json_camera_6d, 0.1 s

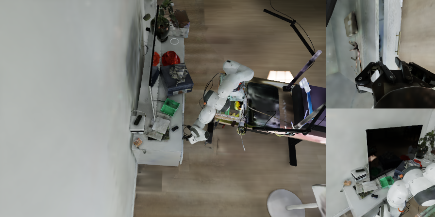R 227 319 2172, -50 23 84, 85 31 42, 50. Camera 2320, 0 -50 -87
{"arm": {"position": [0.227, 0.319, 2.172], "rotation": [0.165, -0.921, 0.352, 0.853, 0.313, 0.419], "gripper": 0.050}}

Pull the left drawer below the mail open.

{"arm": {"position": [0.228, 0.322, 2.172], "rotation": [0.162, -0.920, 0.357, 0.855, 0.312, 0.415], "gripper": 0.050}}
